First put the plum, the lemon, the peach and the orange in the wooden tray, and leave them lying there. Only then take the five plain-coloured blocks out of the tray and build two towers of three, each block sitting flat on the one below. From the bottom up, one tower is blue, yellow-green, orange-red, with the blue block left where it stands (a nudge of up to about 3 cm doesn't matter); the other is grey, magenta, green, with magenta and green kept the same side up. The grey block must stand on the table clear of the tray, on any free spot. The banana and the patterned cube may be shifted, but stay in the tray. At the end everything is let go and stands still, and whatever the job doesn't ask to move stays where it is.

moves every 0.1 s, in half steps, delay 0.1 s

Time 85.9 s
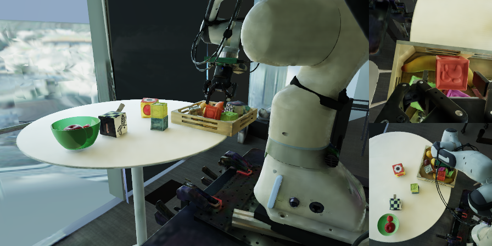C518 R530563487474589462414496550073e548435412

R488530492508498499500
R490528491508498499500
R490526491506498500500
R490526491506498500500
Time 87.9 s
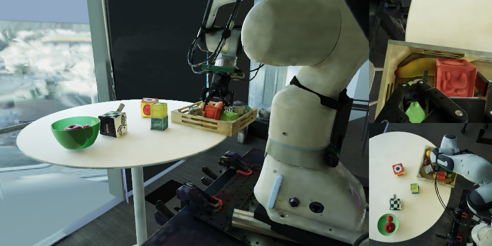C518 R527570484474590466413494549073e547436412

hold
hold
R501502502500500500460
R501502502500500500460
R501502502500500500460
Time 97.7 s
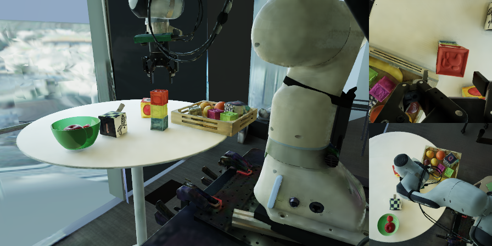C518 R477537484504600497402504522073e533426393

R622548604498478477500
R612584601498478477500
R601606595497478475500
R580610577499480479500
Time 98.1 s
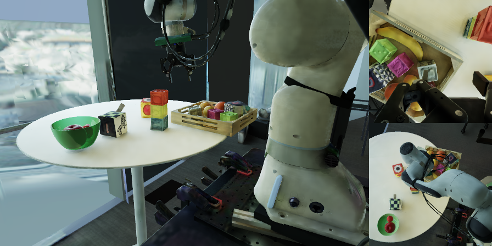C518 R496541498513599497402513512073e534429398

R560610565502480482500
R543596548501482487500
R533582537501484487500
R523566528503488490500
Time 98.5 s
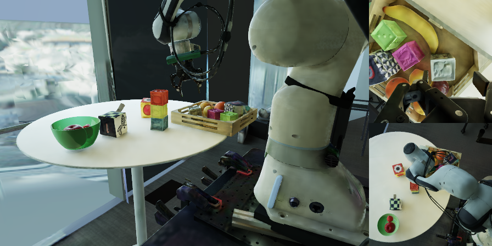C518 R505556504521598497402521503073e531436407

R518556525503490490500
R512538521504492494500
R509524518502494495500
R506514517503496497500
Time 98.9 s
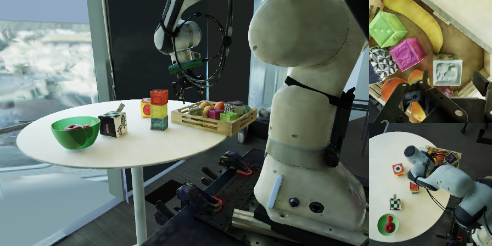C518 R508563506524597498403524500073e530439410

R506508515
R506508515
R505508513
R504510511
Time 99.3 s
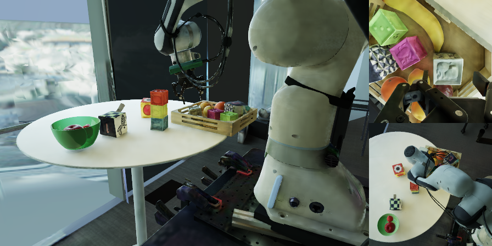C518 R508563507525597499403525499073e530439410

R503510508
R500506504
R499502503
hold
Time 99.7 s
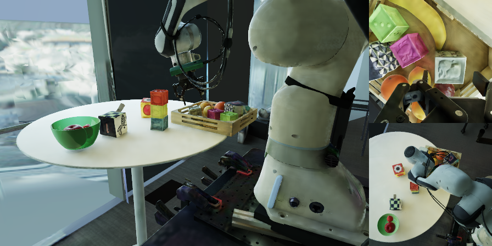C518 R509564508526597500403526498073e529440411

R496498500
R497498497
R499500496
hold
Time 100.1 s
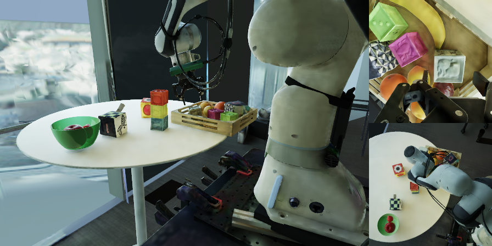C518 R508564508525597500403525498073e529440411

hold
hold
hold
hold
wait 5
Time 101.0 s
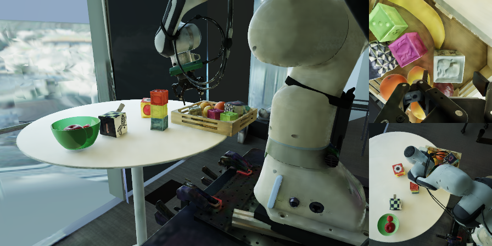C518 R508564508525597500403525499073e530440412

hold
R506518498
R509534497
R513544500
R510538503
R508536505
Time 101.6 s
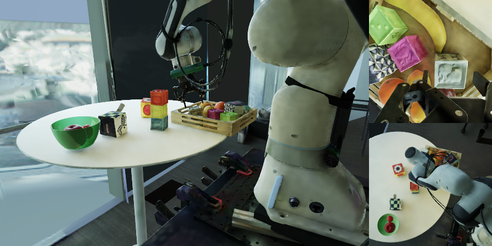C518 R510568507526597499403526499073e529441412

R505530509
R505528509
R505526509
R505524507
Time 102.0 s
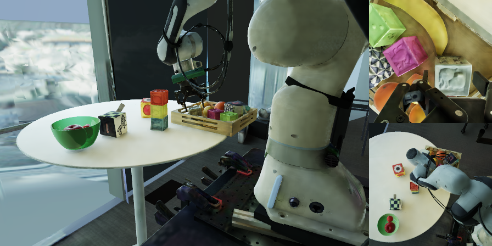C518 R511572507526597499403526499073e529443414

R505522507
R505522507
R503518509
R503514509
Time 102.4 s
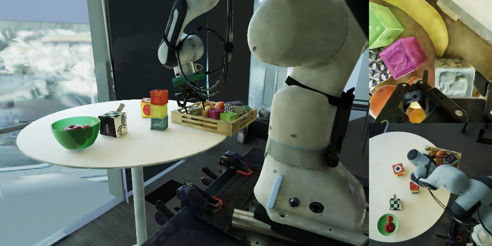C518 R511575507526597498403526498073e529444415

R502508510
R501504508
R501502508
R501502508
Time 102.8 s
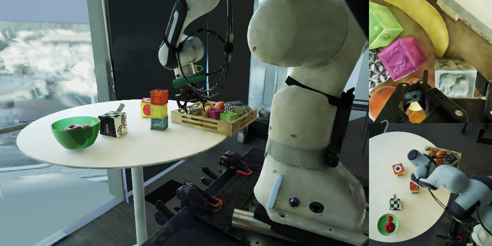C518 R512576507526597499403526498073e529444415

R501502508
R502502506
R503502503
hold
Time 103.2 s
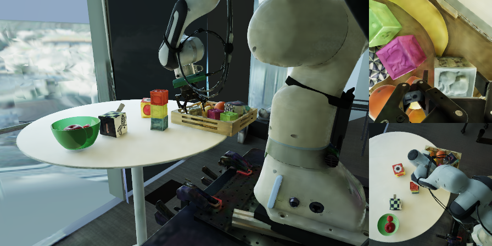C518 R511576507525597500403525499073e529445415

hold
hold
hold
hold
R498500501497500499460
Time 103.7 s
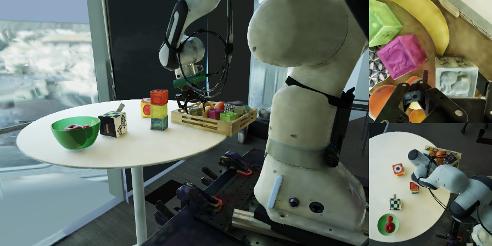C518 R512577508525597500403525499073e529445416

R498500501497500499460
R498500501497500499460
R498500501500500500460
R498500501498500501460
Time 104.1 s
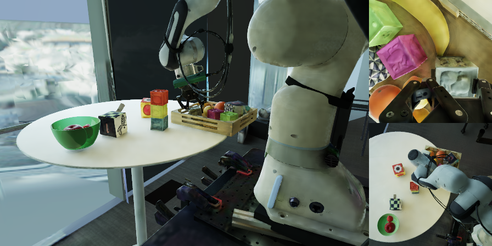C518 R512576508525597500403525499050e529445416

R499500498498500501460
R499500498498500501460
R499500498498500501460
hold
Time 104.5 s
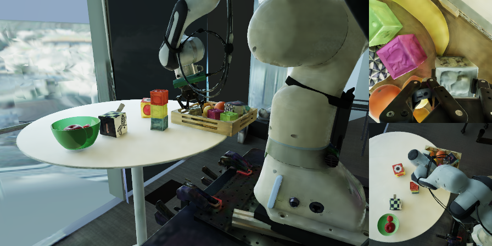C518 R512576508525597500403525499049e529445416

hold
hold
hold
R499472496
R498444494500498506490
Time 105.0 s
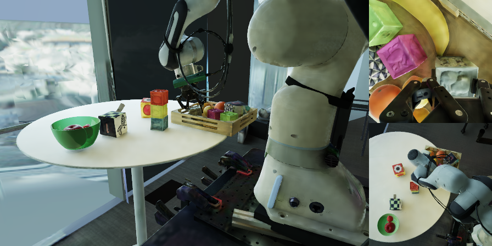C518 R512576508526597499403526499049e529444415

R495406474500496511490
R492374450499496515490
R487372402498496518490
R484384359499494520490
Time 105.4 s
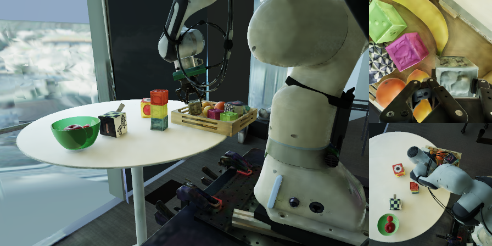C518 R510567507523597500403523498049e531440411

R481422322499492520490
R480454303499492522490
R479492301502492523490
R482516306504492522490
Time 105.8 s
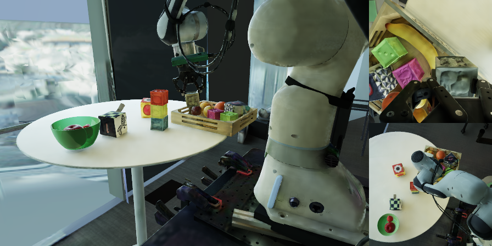C518 R506556487515599498401515495049e537427397

R489542338505494519490
R493558366505494519490
R498562409506496517490
R501562440506496515490
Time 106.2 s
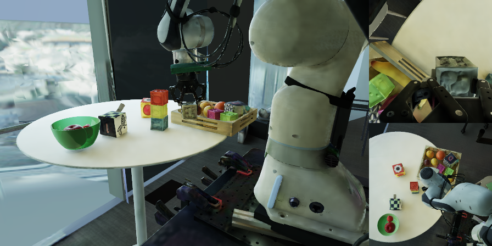C518 R503564465507600498401506492049e540422387

R503552467506498511490
R500548483506498511490
R497530492505498509490
R497516497505498507490
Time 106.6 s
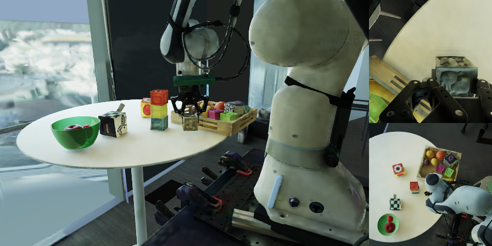C518 R504572459503600498400502492049e539423388

R497504499504498505490
R497496499504498505490
R498494501504500505490
R498494501504500505490
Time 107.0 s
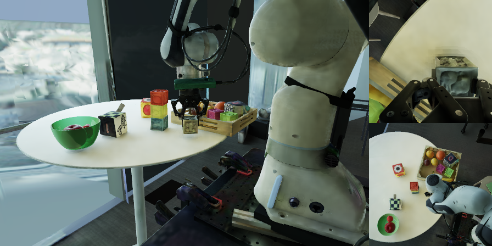C518 R504574459502600498400502491049e538423390

R499496498
R503496497
R502496495
R502494495
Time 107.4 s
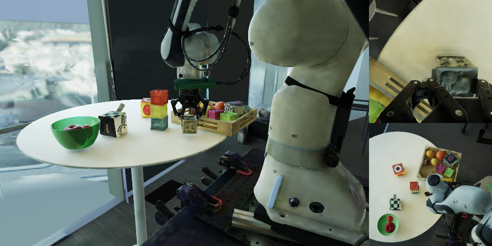C518 R503574460500600500400500491049e539423390

R500494496
R501494497
R499496498
hold
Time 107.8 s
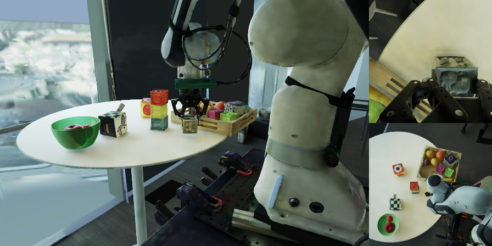C518 R503573459500600500400500491049e539423389

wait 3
R500508500
R500514500
R501518502
R499522503
R498528505
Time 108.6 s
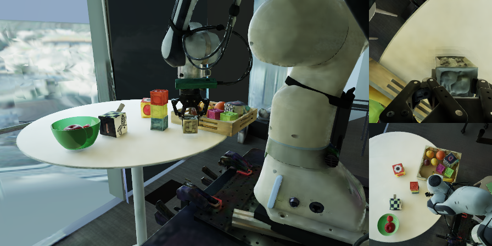C518 R504574459500600500400500491049e539423389

R498528505
R498528505
R496528506
R496526508
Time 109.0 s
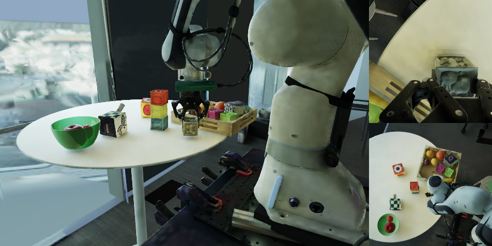C518 R504576458500600500400500491049e539424390

R496524508
R496520508
R496516508
R496514508
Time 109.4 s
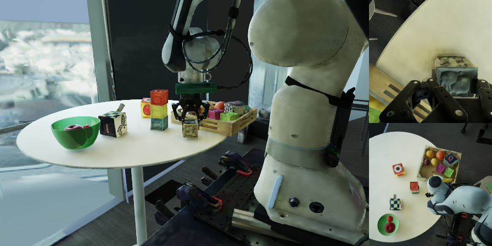C518 R504577458500600500400500491049e538424392

R495512508
R496512508
R496508508
R496506508
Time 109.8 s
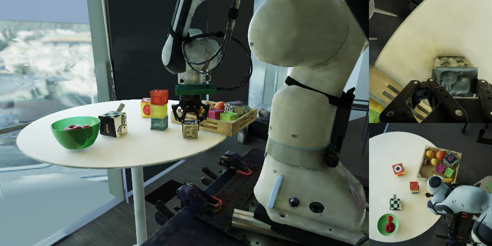C518 R504579458500600500400500491049e537425393

R498502505
R500500500
R500500500
hold
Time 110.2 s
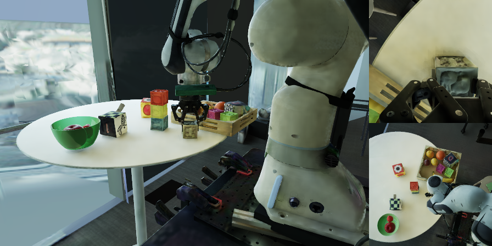C518 R503579459500600500400500491049e537425393

hold
R500500500500500500521
R500500500500500500521
R502500499500500500521
R501500497500500500514
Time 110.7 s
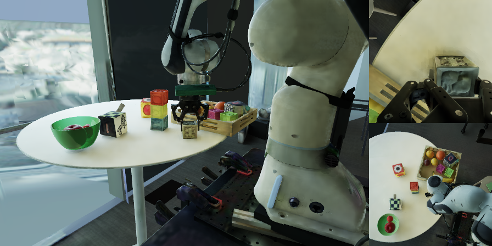C518 R503579459500600500400500491061e537425393

R501498497500500500505
hold
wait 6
R501468497500494500500
R501438497500488500500
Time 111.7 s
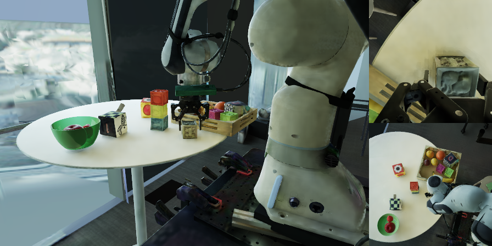C518 R503579459500600500400500491070e537425393

R517404517500478500500
R534378534499472498500
R566400574499468498500
R591434607499466498500
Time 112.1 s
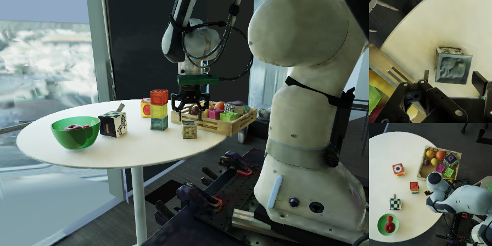C518 R504568463499600501402499480070e541422388

R609474628497464497500
R613504637496464495500
R597518630494466496500
R581526621494468496500
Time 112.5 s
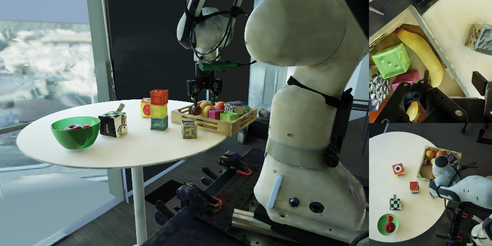C518 R520560481498600502407499463070e546422390

R562526603494474496500
R550522588494478496500
R536518570495482498500
R530514557495486498500
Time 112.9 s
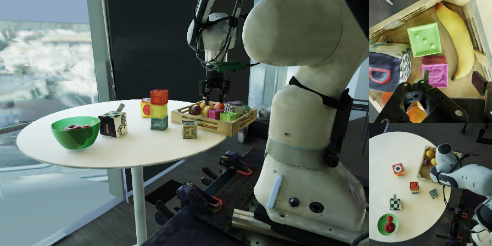C518 R530562495499600502413500451070e546427400

R520510537495490498500
R513508523495494498500
R506508511
R504506505
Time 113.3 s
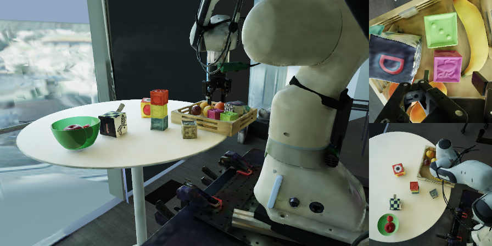C518 R533563500499600502416500446070e546429404

R503506503
R503506503
R504506505
R503504503
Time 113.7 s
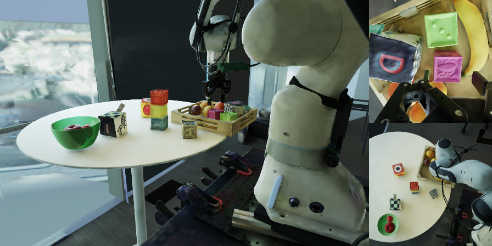C518 R533563501500600500416500446070e546430404

R503504503
hold
hold
hold
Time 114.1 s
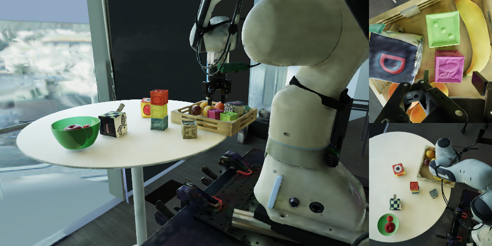C518 R533564501500600499416500446070e546430405

hold
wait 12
R501518497500502500495
R501534497500502500495
R501546497
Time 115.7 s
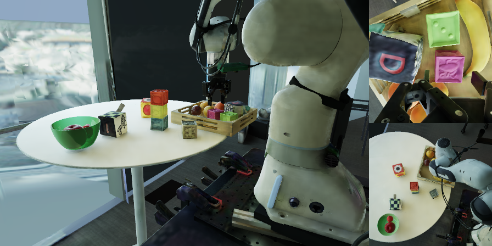C518 R533564501500600499416500446067e546431406

R501542502
R500544504
R498540507
R497536510
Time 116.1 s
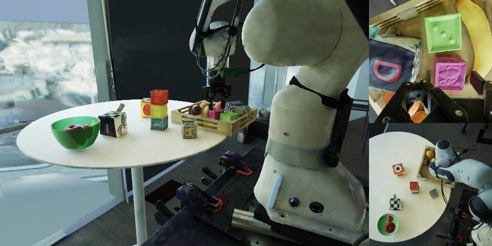C518 R534569500501600498416499446065e545432408

R496534508
R495532508
R495532508
R495532508
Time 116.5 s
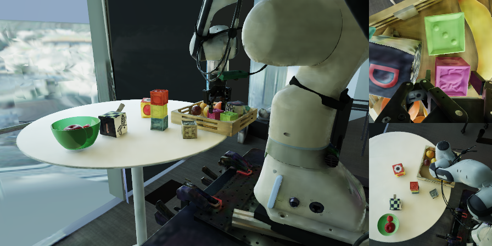C518 R534573500501600498416500446065e545434409

R495528508
R493522509
R493516509
R493512509
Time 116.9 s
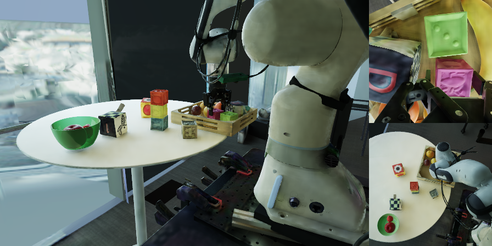C518 R534575500501600498416500446065e545435411

R493510509
R493510509
R492510507
R493508505
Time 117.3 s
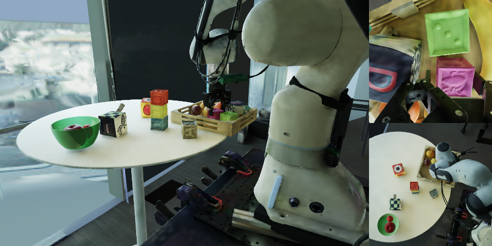C518 R534576500501600499416500446065e544435411

R494504502
hold
hold
hold
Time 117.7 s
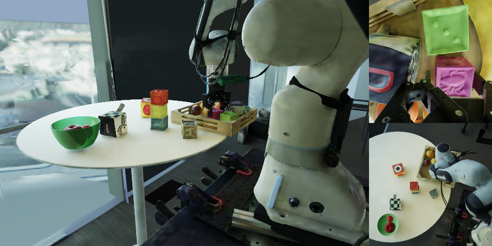C518 R533576501500600500415500447065e544436412

hold
R503498501500500500460
R503498501500500500460
R503500501500500500460
R500500500500500500460
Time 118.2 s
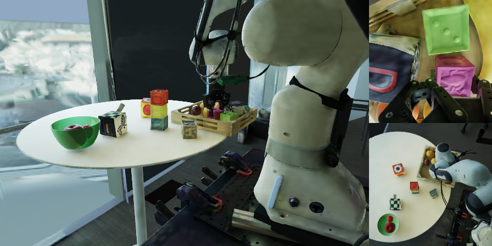C518 R533576501500600500415500447051e544436412

R502500499500500500460
R502500499500500500460
R502500499500500500460
hold
